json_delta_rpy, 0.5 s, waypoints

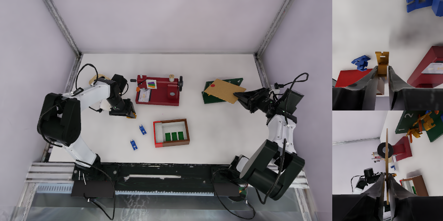R 294 -314 211, 80 51 -31, -21 -24 -95, 3. L 274 170 58, -1 -11 -99, 100 -4 -1, 14. Camera -147 -22 874, 48 2 -88, 2 -100 -1

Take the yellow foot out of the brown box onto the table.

{"right": {"rotation": {"roll": -0.1, "pitch": 0.1, "yaw": -0.1}, "grip": 0.00}, "left": {"position": {"x": 9.4, "y": 1.7, "z": -25.2}, "rotation": {"roll": -0.6, "pitch": 0.5, "yaw": 5.8}, "grip": 0.00}}
